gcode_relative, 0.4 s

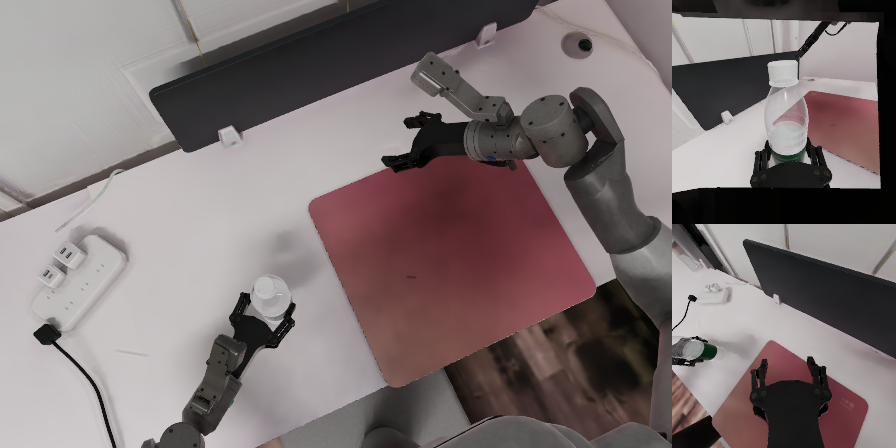R 495 -186 251, 52 50 -70, 61 -78 -10, 72. L 361 94 133, 61 -77 -18, -78 -62 0, 60. Camera 190 53 1038, 27 -11 -96, -39 -92 0

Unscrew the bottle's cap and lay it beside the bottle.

T1 G91 G1 X-50.4 Y76.3 Z17.7 A0.7 B7.5 C12.4 S72.4
T2 G91 G1 X-59.6 Y-28.8 Z-15.7 A-0.4 B-0.3 C-10.7 S19.4
